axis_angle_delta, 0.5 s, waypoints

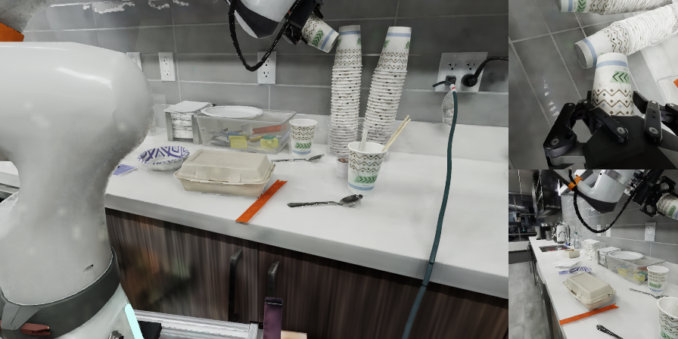R 723 -314 382, 74 -50 -45, -19 49 -85, 78. Camera -250 -262 332, 92 12 -38, 12 -99 0

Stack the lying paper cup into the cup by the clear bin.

position: 1.8 1.3 2.2; rotation: -0.46 0.48 0.74 18.9; gripper: 7.8
